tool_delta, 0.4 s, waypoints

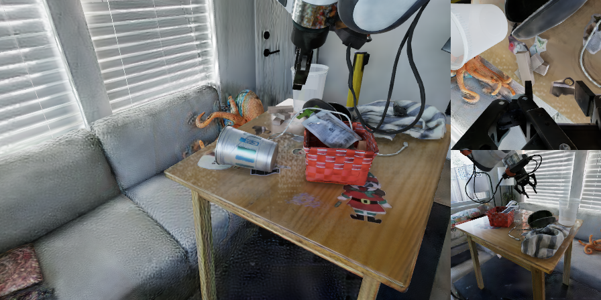R 169 185 693, -1 86 51, -25 50 -83, 51. Camera 346, -4 48 88, 100 7 0

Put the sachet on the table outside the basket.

R550564459491501535518
